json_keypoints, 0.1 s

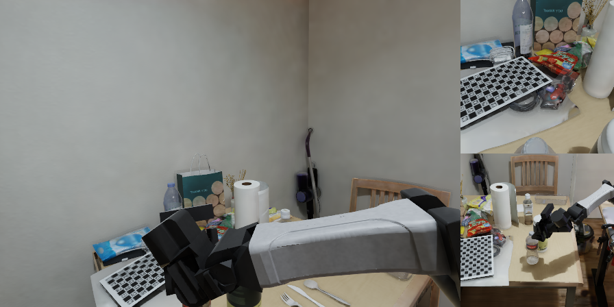R 560 255 200, 87 -38 -33, -39 -92 4, 56. Camera 156 441 518, 80 -58 -14, -59 -80 -4
{"arm": {"points": [456.1, 300.0, 239.5, 574.7, 289.8, 198.4, 545.2, 219.4, 201.8]}}

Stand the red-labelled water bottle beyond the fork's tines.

{"arm": {"points": [466.5, 296.4, 236.9, 586.3, 290.1, 198.4, 558.5, 219.0, 199.4]}}
